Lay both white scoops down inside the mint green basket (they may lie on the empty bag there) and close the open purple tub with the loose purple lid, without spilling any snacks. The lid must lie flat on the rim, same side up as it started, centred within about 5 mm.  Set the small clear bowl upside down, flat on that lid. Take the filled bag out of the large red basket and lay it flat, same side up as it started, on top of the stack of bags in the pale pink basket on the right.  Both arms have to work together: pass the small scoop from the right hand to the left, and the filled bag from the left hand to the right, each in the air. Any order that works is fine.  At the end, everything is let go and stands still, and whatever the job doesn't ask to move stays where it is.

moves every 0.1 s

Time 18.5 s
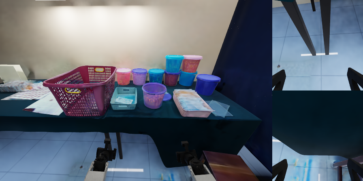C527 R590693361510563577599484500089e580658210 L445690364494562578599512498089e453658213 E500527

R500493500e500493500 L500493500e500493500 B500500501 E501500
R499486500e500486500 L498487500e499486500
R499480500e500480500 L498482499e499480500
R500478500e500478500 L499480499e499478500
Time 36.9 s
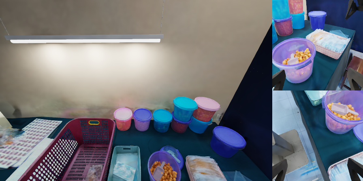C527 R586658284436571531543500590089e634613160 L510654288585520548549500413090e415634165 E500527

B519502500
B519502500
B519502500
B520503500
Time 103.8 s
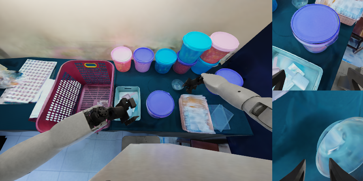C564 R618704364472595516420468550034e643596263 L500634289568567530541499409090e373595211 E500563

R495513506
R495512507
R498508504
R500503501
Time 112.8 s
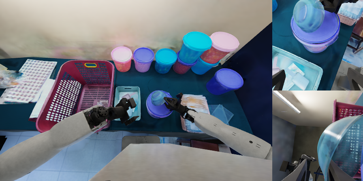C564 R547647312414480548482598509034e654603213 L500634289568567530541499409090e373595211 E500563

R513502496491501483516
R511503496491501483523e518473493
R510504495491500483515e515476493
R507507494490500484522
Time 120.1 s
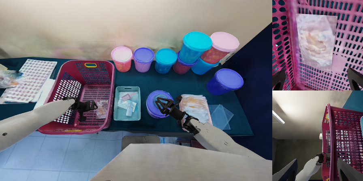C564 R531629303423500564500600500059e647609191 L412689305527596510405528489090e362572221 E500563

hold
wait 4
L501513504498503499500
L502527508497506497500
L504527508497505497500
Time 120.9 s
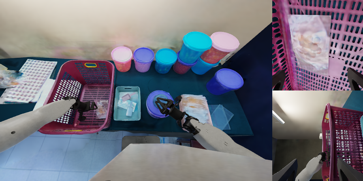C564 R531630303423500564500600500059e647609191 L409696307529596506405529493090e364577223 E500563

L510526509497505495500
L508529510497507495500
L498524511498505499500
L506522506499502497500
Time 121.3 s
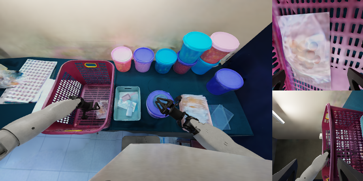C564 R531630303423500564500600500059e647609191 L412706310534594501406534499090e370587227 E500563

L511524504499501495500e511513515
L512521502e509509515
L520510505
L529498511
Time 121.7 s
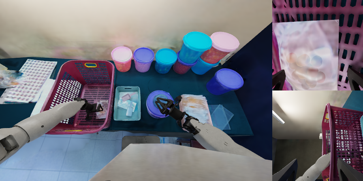C564 R531630303423500564500600500059e647609191 L416714309536593498407536499090e373591231 E500563

L529496508
L519499501
L516499500
L514499501e500496507
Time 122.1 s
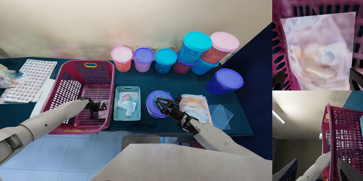C564 R531630303423500564500600500059e647609191 L424714310536593500407536499090e374593232 E500563

L514498501e500495509
L513496502
L510495503
L508498501
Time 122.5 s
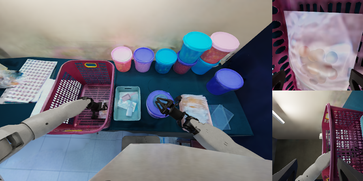C564 R531630303423500564500600500059e647609191 L426713311536593500407536500090e374592234 E500563

L510498501
L512499500
L514498499e500496507
L513498499e500495508
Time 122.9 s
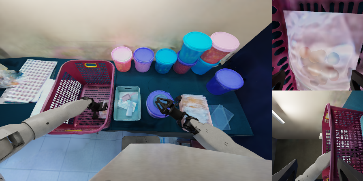C564 R531630303423500564500600500059e647609191 L427714311533594500406533500090e374592235 E500563

L512496500500500496500
L512496500500500496500
L512496500500500496500
L512496500500500497500
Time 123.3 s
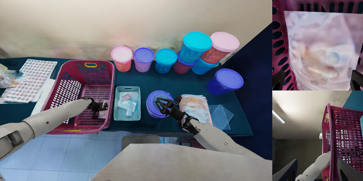C564 R531630303423500564500600500059e647609191 L427714311534594500406534500091e374591236 E500563

L512496500500500497500
L511497500500500497500
L509497500500500497500
L507498500
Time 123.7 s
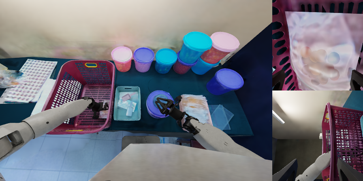C564 R531630303423500564500600500059e647609191 L429713311535593500407535500091e374591236 E500563

L505498500
L504499500
hold
hold
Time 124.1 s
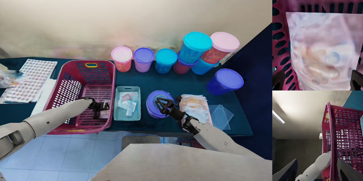C564 R531630303423500564500600500059e647609191 L430713311536593500407536500091e374592236 E500563

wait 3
L502499499
L504499500
L504499500
L503498500
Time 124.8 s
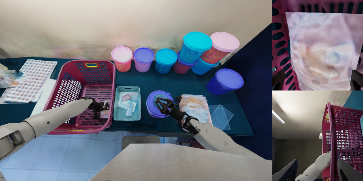C564 R531630302423500564500600500059e647609191 L430713311536593500407536500091e374592236 E500563

L503498500
L503498500
L503498500
L503498500
L503498500
L503498500
L503498500
L503498500
L502498500
L502498500
L503498500
L502498500
L505498500
L508498500
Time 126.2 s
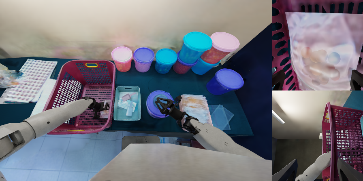C564 R531630302423500564500600500059e647609191 L430713311535594501406535500091e374592236 E500563

L507498500
L506498500
L506498500
L506498500
L506498500
L506498500
L506498500
L506498500
L506498500
L506498500
L507498500
L506498500
L506498500
L500497500499500500500
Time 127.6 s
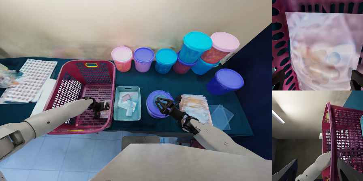C564 R531630302423500564500600500059e647609191 L430713311535594501406535500091e374592236 E500563

L496497500500500502500
L492496500500500503500
L490497499
L489497500500500503500
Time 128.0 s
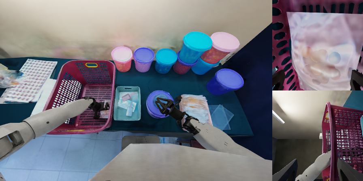C564 R531630302423500564500600500059e647609191 L431712311534594501406534500091e374591237 E500563

L486500499500500505500
L484502499499500506500e497492505
L481504500499500507500e497491506
L480502503500500507500
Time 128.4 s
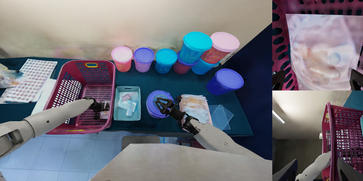C564 R531630302423500564500600500059e647609191 L431713310532595499405532500091e374590238 E500563

L480501505501499506500
L480502502501500506500
L480502502501500506500
L480502502501500506500
L480502502501500506500
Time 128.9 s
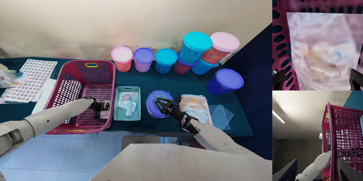C564 R531630302423500564500600500059e647609191 L431713310531595499405531499091e374590238 E500563

L480502502501500505500
L484501501501500504500
L489500501500500503500
L493500500
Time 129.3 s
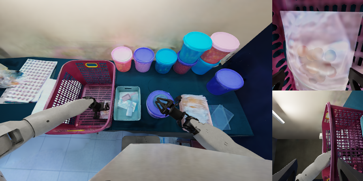C564 R531630302423500564500600500059e647609191 L429713311529596500404529500091e374590238 E500563

L495499500
L497499499
hold
hold
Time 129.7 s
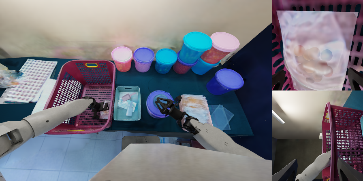C564 R531630302423500564500600500059e647609191 L428713311528596500404528500091e374590238 E500563

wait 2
L500505500500500506500
L499512500500500512500
L504510501500500509500
L510508501500500504500
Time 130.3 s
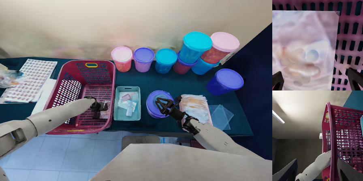C564 R531630302423500564500600500059e647609191 L423716311514599499401514500091e375591239 E500563

L510505499
L510504499
L510499498501500495500
L510493498501500491500e495490502
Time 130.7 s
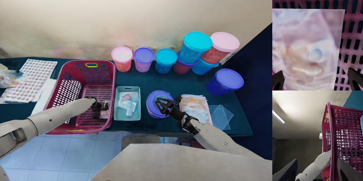C564 R531630302423500564500600500059e647609191 L426716311518598500402518500091e375591240 E500563

L504496497500500490500e495489502
L495498500500499492500
L494500507501498495500
L497505503
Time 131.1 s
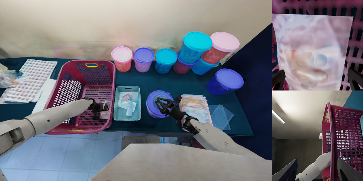C564 R531630302423500564500600500059e647609191 L426716310529596499404529499090e374590240 E500563

L500504501
L500503502
L500502503
L500502503
L500502503
L500502503
L500502503
L500502503
L500502503
L500502503
L500502504
L500502504
L500502503
L500502503
L505500504502500502500
